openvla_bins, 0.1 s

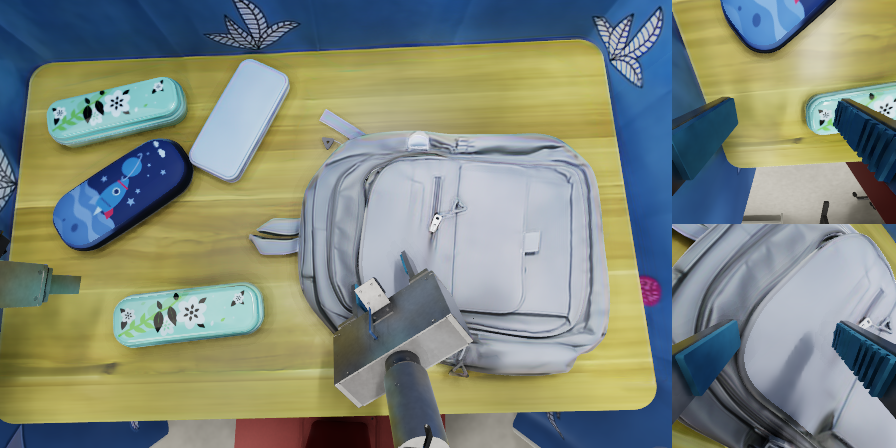R 65 75 568, -2 -41 91, 78 -57 -24, 74. L -375 74 519, 4 16 99, 100 6 -5, 74. Camera 654, -3 -18 -98

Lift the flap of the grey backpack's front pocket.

130 127 124 128 128 128 255 128 128 128 128 128 128 255
